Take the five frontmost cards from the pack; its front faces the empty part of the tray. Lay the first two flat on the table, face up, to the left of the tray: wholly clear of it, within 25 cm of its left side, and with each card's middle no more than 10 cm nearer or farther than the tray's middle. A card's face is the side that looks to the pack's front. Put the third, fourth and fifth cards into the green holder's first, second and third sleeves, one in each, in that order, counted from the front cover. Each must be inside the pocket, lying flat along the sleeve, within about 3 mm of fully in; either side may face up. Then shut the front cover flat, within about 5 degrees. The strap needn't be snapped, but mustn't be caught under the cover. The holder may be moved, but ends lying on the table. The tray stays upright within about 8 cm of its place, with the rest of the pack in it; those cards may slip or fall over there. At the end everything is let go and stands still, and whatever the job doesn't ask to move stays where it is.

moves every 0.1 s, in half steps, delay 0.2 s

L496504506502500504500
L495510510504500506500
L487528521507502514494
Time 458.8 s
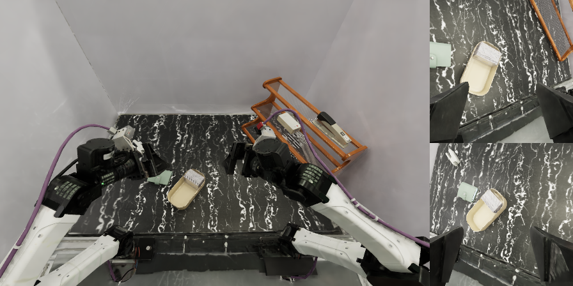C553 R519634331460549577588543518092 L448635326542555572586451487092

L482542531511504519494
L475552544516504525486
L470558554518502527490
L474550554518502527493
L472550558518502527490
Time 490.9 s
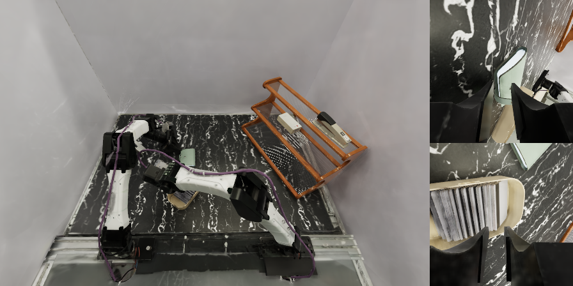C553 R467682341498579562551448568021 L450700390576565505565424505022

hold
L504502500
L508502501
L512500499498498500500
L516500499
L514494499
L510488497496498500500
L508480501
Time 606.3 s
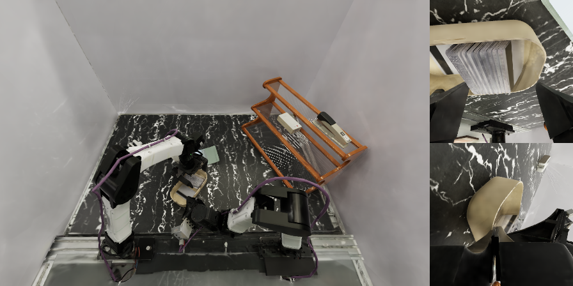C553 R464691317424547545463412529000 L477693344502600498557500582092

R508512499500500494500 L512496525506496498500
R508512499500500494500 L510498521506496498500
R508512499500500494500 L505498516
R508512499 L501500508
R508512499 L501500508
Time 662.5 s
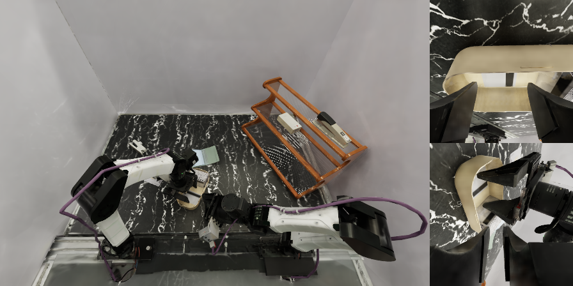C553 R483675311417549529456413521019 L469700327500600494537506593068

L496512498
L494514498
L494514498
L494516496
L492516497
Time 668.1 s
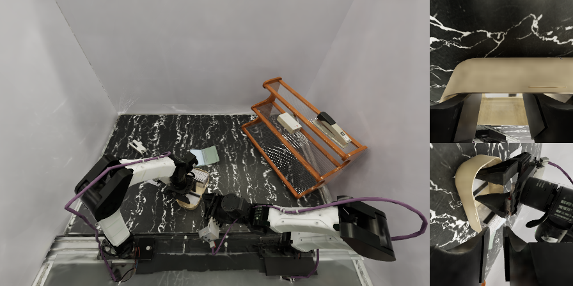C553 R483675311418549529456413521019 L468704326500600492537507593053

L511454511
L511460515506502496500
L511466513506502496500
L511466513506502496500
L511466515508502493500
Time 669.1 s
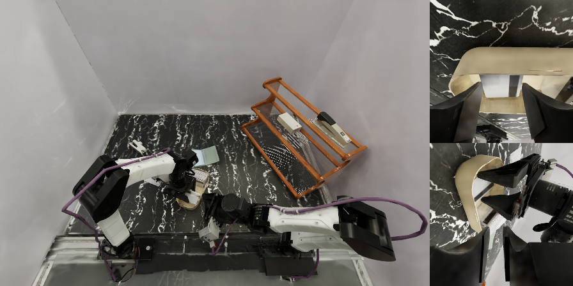C553 R483675311418549529456413521019 L469698326499600492537508593053

hold
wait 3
L496490494498500502500
L491476491
L489456491
L494440494
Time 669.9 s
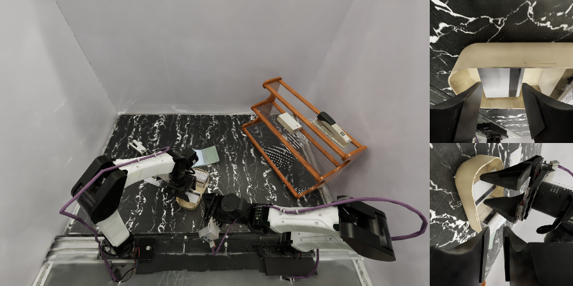C553 R483675311418549529456413521019 L469697326499600491537509592053

L498432498
L498434498502502500500
L492444501500502498500
L486454503500504496500
R500498502 L476466506495506488500
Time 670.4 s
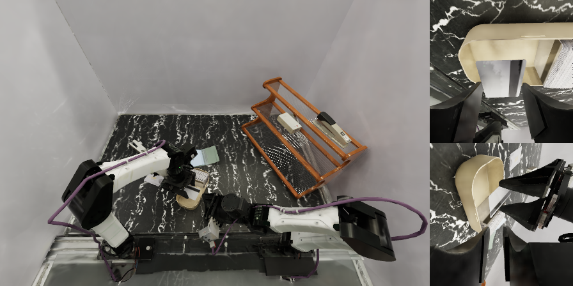C553 R483675311418549529456413521019 L469686326500600493538506592053

L468474508493508482500
R490492507 L449480514488506475500
R481488511 L437482514486508471500
R455476521500500504500 L428488509484508467500
R432464531502500506500 L424492503482510467500
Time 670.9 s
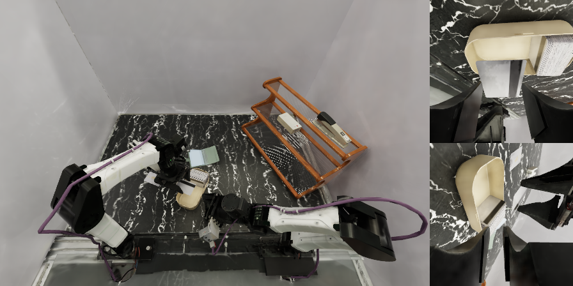C553 R483675311418549529455413521019 L463679329508599493541503591053

R414456538503500508500 L428494499482510467500
R408450538505500510500 L432490499482510465500
R407448541505500512500 L434492501482508465500
R407446541505500512500 L434494509482506465500
R434458531505500510500 L461496509484506473500
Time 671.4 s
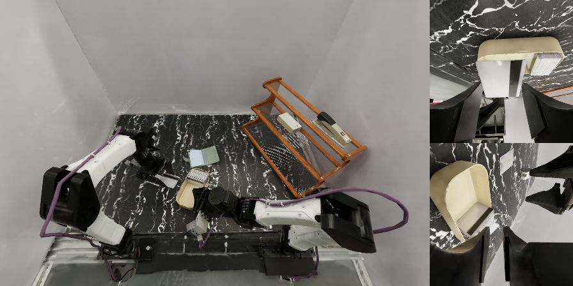C553 R472671316418549529456413521019 L446676334525596486540502591053

R436458531505500510500 L471496512488504479500
R436462531505500510500 L481496511491502481500
R442466528505500508500 L487496511493498484500
R444474528505500508500 L489502511493494488500
R452478525504500506500 L499504508493494492500
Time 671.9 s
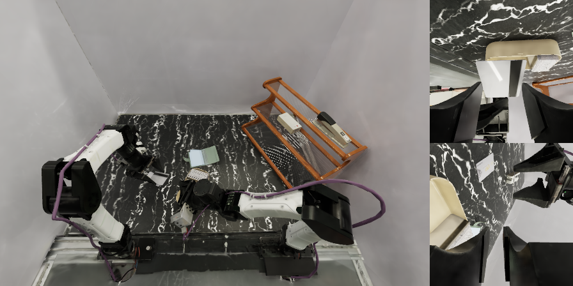C553 R458664321415544530460410520019 L435675336535591481541503591053

R459482523504500506500 L504504506493496492500
R459490523504500506500 L505504508495496492500
R465498520 L504506506493496492500
R463498523504500506500 L504506506493496492500
R465492520505500508500 L504506506493496492500
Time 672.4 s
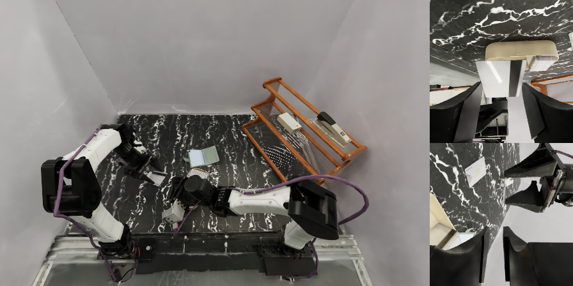C553 R453665323416544530460410520019 L435675337536591481541503591053

R467484520505500510500 L504506506493496492500
R467480518505500510500 L502504506496496494500
R465482520505500510500 L500500504
R465486518505500510500
R467488518505498510500
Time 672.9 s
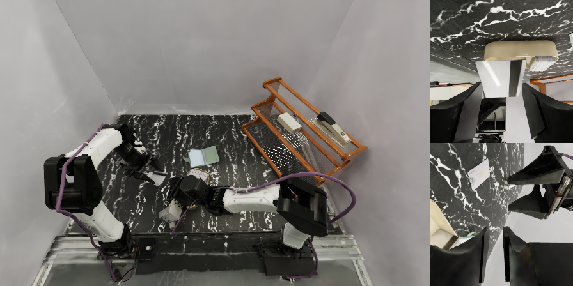C553 R450668325416545530459411521019 L435676337538590479540505591053

R473484516505500510500
R475478516505500510500
R477474514505498510500
R479474513505498510500
R481478511505498508500
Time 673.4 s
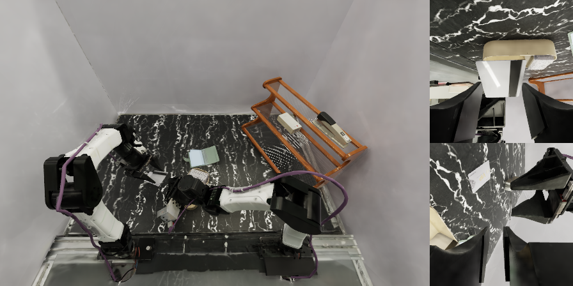C553 R448669325416546530459411521019 L435676337539590479540504592053

R481480511505500508500
R483482509505498508500
R488488507504498506500
R494494504
R498496502
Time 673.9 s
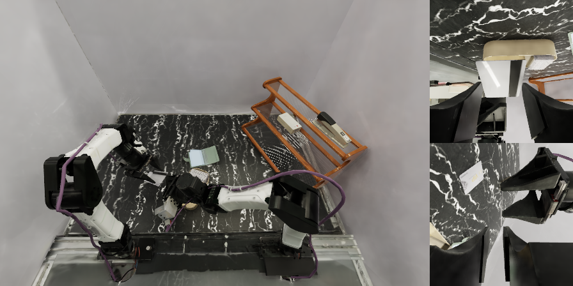C553 R446666327415542531462409519019 L435675337539590479540504592053

hold
hold
hold
R494504500
R486506505
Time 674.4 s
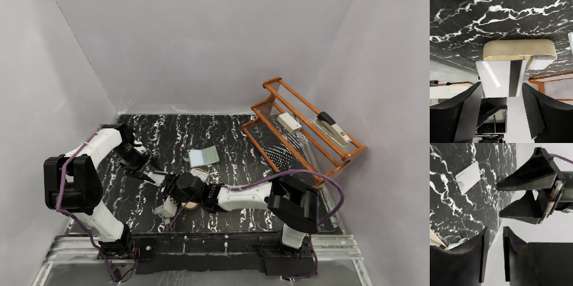C553 R446666327414541531463409518019 L435675337539590479540504592053

R482508507
R482512507
R488510505
R488508505
R488508505
R486506505
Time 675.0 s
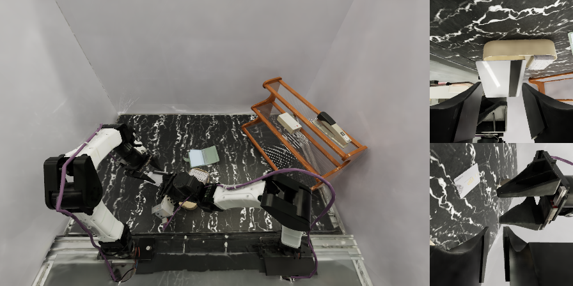C553 R443668328414542530462409518019 L435675337539590479540504592053

R492504505500500500492
R496504502500500500492
R500500500500500500491
hold
hold
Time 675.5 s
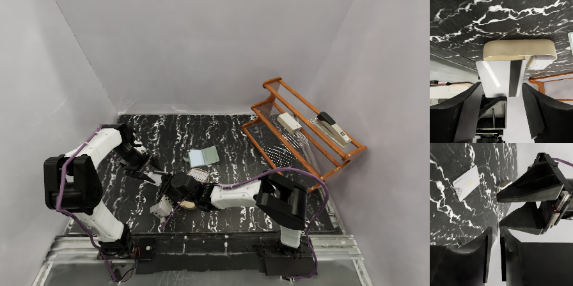C553 R441669329414542530462409518010 L435675337539590479540504592053

hold
hold
hold
R500502500500502500495
R500500500500502500495
R500500502
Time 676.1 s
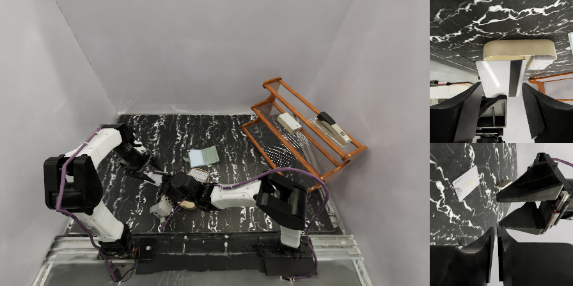C553 R441669329414542530462409518001 L435675337539590479540504592053

hold
hold
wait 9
L500500500500500500514
L502500500500500500506
L502500500500500500513
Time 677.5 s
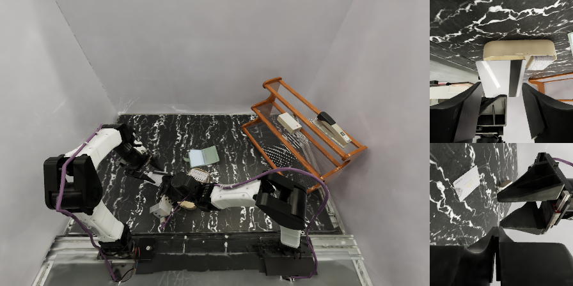C553 R441669329414542530463409519000 L435676337539590479540504592054

L502500498500500500505
L502500496498500500506
R502502498 L501498492
L495484490496502498500
L491472489494502498500
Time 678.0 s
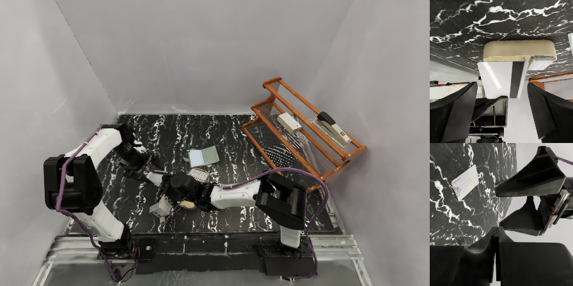C553 R441668329414541531463409518000 L435676337539590479540504592068

L479460493496504500500
L468454500500504502500
R502502498 L452462495507508512500
R504504498496500500500 L441476488509510519500
R504508498488504501500 L428484473514514527500
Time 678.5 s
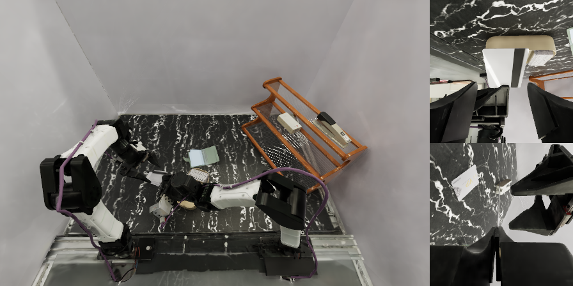C553 R441668329414541531463409518000 L432670338538590479540505592068

R506510496480508501500 L415484466518516533500
R506510496480508501500 L426486469518516529500
R504508496476510502500 L434494467512514527500
R502502498474510504500 L441502464506514524500
R500500498470512506500 L441506464506514524500
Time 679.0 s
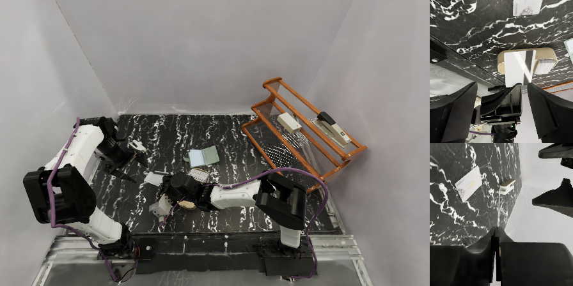C553 R441669329415542531465410525000 L420666335523596487543502590068

R500500496470512506500 L438502466508514524500
R502500498464516506500 L425498463512514529500
R500498498460518507500 L413496462514516533500
R500496498462518507500 L420500468512514531500
R502498498459520509500 L416498472514514533500
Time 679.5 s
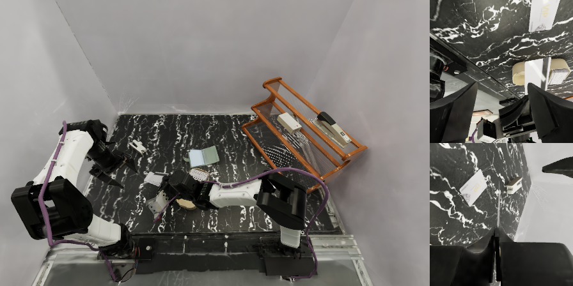C553 R441669330415543531471413541001 L410664328509599491548503588068

R504502498454522507500 L414500474516514535500
R504502500449524510500 L424502475514510529500
R500498502447526512500 L436500480512508525500
R500502502445528512500 L462502495507506518500
R500508498443528510500 L476508504505504510500
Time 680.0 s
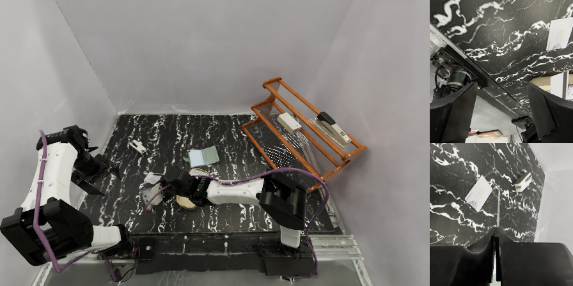C553 R440665332416543532486425565001 L396662319492600499550505587068

R500514496440528508500 L485510509502502506500
R500518496440528508500 L487510509504502506500
R502522498440528508500 L487510511504502506500
R502522498442528508500 L487510511504502506500
R500520498442528508500 L487508511504502506500
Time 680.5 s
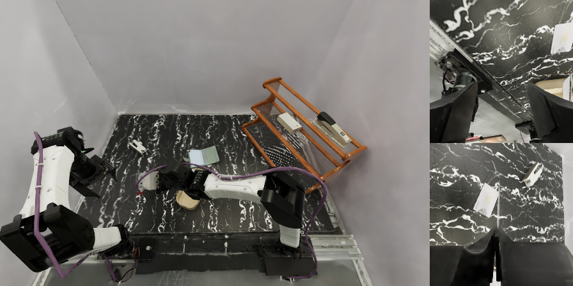C553 R439663334417544533504444583001 L395662319490599500551505586068

R498518496442528508500 L489506509504502504500
R496516496443530510500 L490504507
R496518496443530510500 L494502504
R496520496443530510500
R496520498445530510500
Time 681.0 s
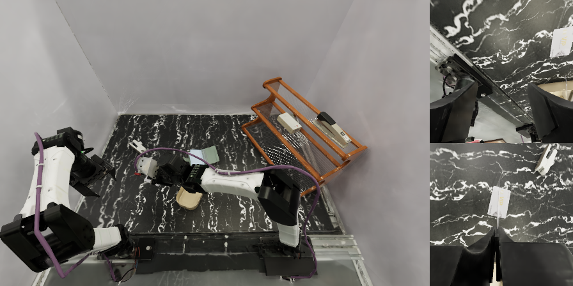C553 R438664336419548534525476594001 L393663320488599502551504586068

R496518498445532510500
R494518498445532510500
R494518498445532510500
R492518499445532510500
R494520498445532510500
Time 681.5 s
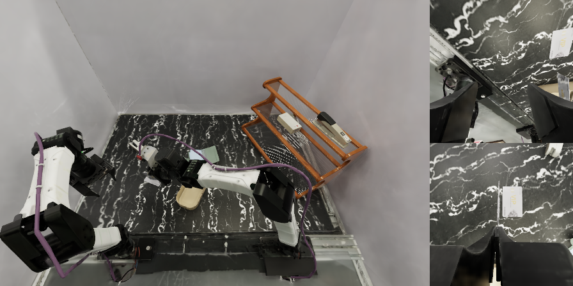C553 R436666338421551535543506590001 L393663320488599502551504586068

R492520499447532510500
R492522497447532510500
R492522497447534510500
R490522497447534510500
R490520499447534510500
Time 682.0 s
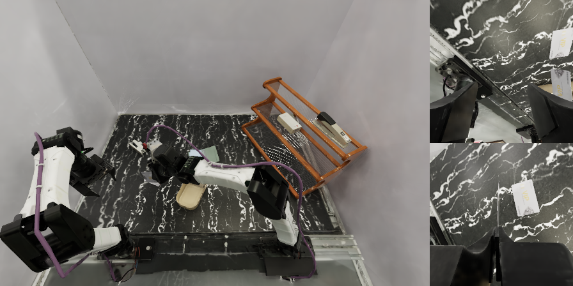C553 R435669339423554535557532576001 L393663320488599502551504586068

R490520501447534510500
R490522501447534510500
R490524499449536510500
R488526499449536510500
R488524497449536510500
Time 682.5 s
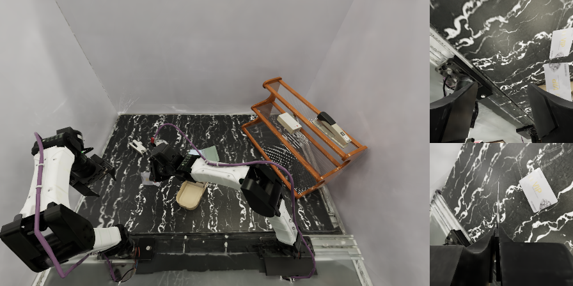C553 R433673339426558534566555551001 L393663320488599502551504586068

R486524499449536510500
R484524495449536510500
R481526491449536510500
R483528491451536509500
R483528491451536509500
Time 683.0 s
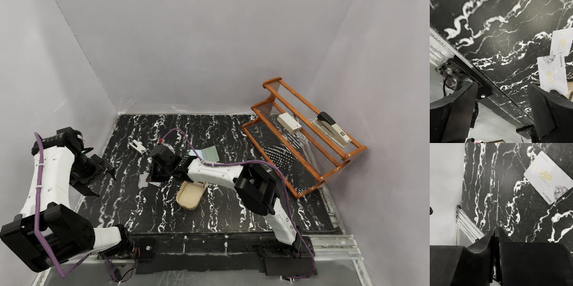C553 R430678338428561534569570518001 L393663320488599502551504586068

R483526493453536509500
R482524495453536509500
R482524495463530509500
R482528495470522506500
R487538493482512503500
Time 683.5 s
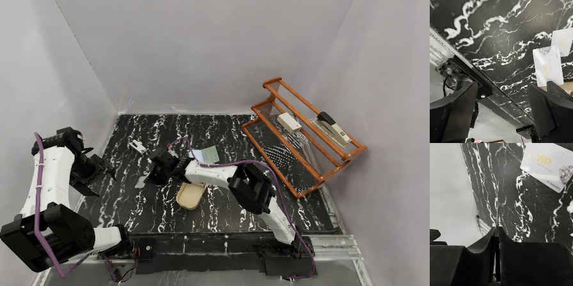C553 R427683337431565532564575484000 L393663320488599502551504586068

R489540491492504501500
R491536491
R495536488
R499540486
R503544486
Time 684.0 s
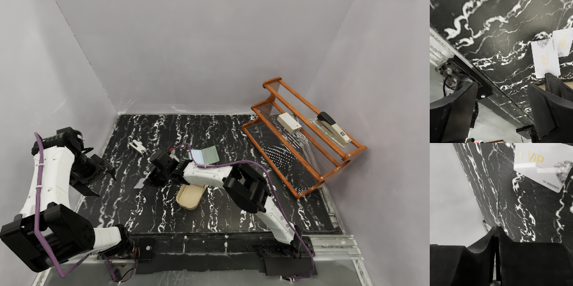C553 R426687337432566532560575472000 L393663320488599502551504586068

R507550483495498492500
R507550483495498492500
R507550483495498492500
R507546483497498492500
R507542483498498494500
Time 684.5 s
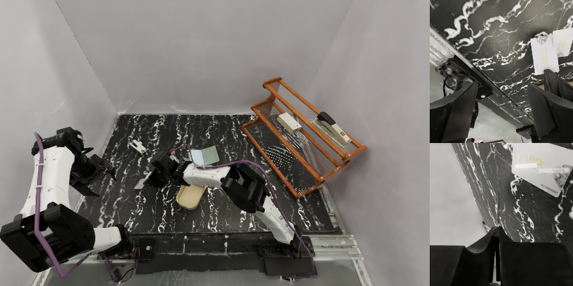C553 R425690337432566532559575472000 L393663320488599502551504586068

R507538483498498494500
R507534483498498494500
R507530483498498494500
R507530483498498494500
R507532483497498492500
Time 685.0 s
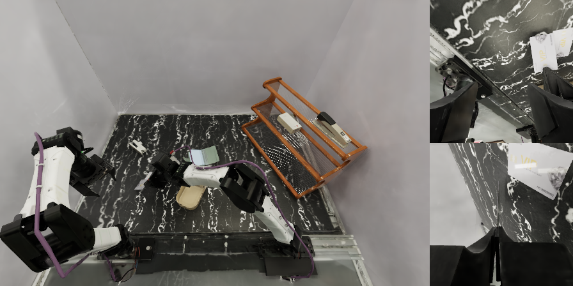C553 R425692337432566532559575472000 L393663320488599502551504586068

R507528483497498492500
R503518490
R506512496
R506506502
R506504502
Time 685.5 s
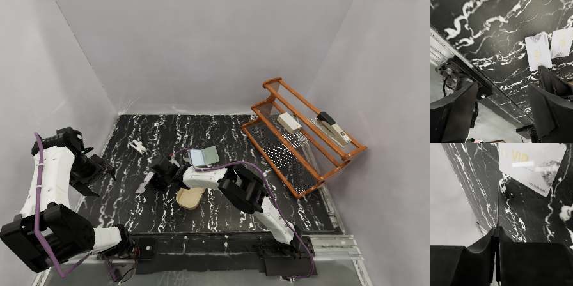C553 R425695335432567530561574472000 L393663320488599502551504586068

R504502504
R504502504
R504502504
R504500504
R502500504
hold
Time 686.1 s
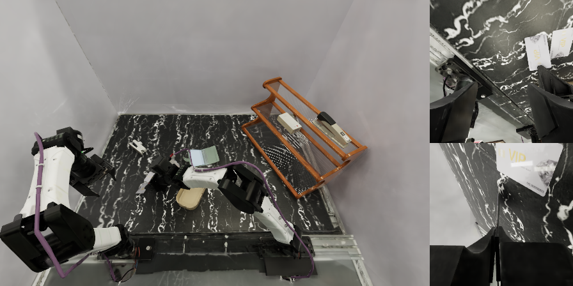C553 R426695334433568530562573472000 L393663320488599502551504586068

hold
R500498502500500500514
R500498502500500500508
R496494502500500500513
R492488503
R492490503500500502505
R492488505
